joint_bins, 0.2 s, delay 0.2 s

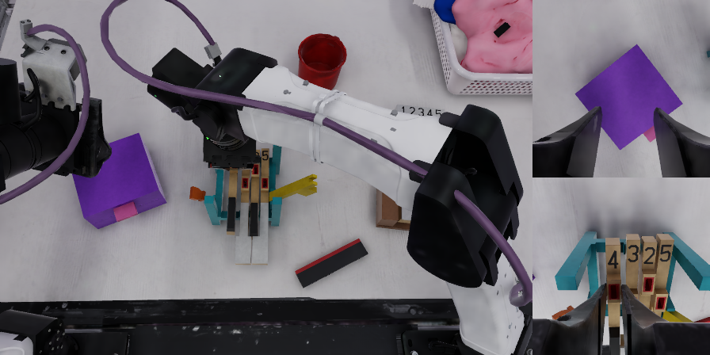R joints 55 124 109 -62 19 54, 289 50 94, 37 -1 -93, -3 -100 0, 13. L joints -10 59 48 -35 3 4, 279 254 169, 67 -17 -72, -25 -97 0, 50. Camera -3 6 699, 40 -1 -92, -1 -100 1

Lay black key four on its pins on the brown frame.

127 133 160 102 128 127 0 128 128 128 128 128 128 143
